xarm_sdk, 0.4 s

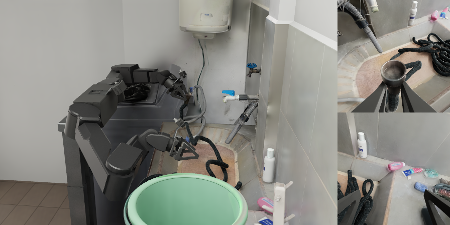R 540 -205 224, 93 9 -35, 17 -96 23, 99. L 464 351 259, 73 -36 -58, -44 -90 0, 21. Base. Camera 599 -1441 834, -12 93 -34, 99 12 0
right.set_servo_cartesian([539.7, -205.3, 223.8, 146.6, -65.5, 41.2])
right.set_gripper_position(842)
left.set_servo_cartesian([464.0, 350.7, 258.5, -180.0, -54.6, -25.8])
left.set_gripper_position(175)
base.move(0.0, 0.0, 0.0)

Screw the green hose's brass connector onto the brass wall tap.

right.set_servo_cartesian([532.2, -165.5, 219.8, 156.6, -67.7, 40.3])
right.set_gripper_position(783)
left.set_gripper_position(0)
